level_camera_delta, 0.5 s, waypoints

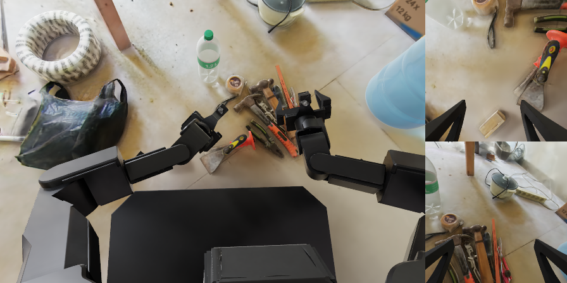R 272 658 296, -1 37 93, 94 -31 13, 99. L -4 757 231, 14 89 44, 72 21 -66, 66. Camera 951, 3 97 24, 100 -3 0

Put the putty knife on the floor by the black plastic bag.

R500500500 L611580482461522510499
